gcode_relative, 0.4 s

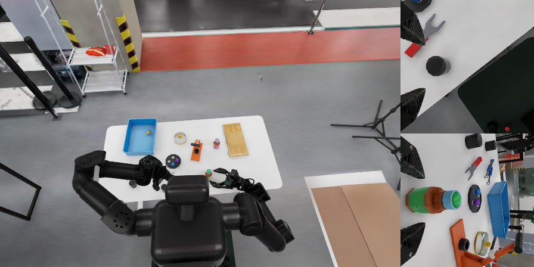R 362 -139 37, 46 81 -37, 87 -49 0, 69. L 300 161 105, 0 0 -100, -81 59 0, 67. Camera -188 -29 1405, 54 -4 -84, -6 -100 1

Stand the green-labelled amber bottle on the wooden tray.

T1 G91 G1 X8.0 Y14.5 Z-7.1 A-0.4 B0.2 C0.3 S28.1
T2 G91 G1 X0.0 Y0.0 Z0.0 A0.0 B0.0 C0.0 S67.8
